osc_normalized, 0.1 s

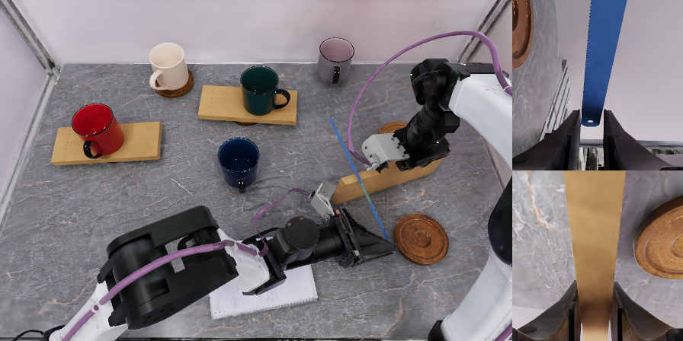R 382 -344 84, 0 -2 -100, 95 33 -1, 16. L 196 -240 87, 29 -95 -6, -2 -7 100, 13. Camera 1 -5 718, 49 0 -87, 0 -100 -1

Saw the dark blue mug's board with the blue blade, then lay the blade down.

[0.000, 0.000, 0.000, 0.000, 0.000, 0.000, 1.00, 0.097, 0.032, 0.010, -0.008, 0.000, 0.009, 1.00]
